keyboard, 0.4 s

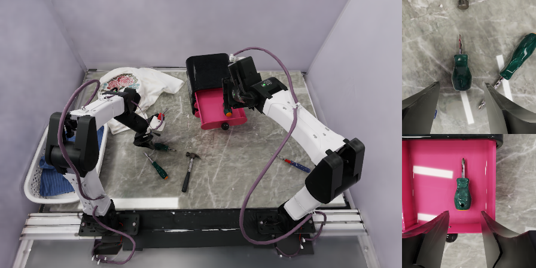R 128 632 505, -12 72 68, 98 -1 18, 46. L -162 786 426, 69 71 -16, -23 -1 -97, 61. Camera 860, 2 86 50, 100 -2 0

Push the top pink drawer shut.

L> d4 f28 q4
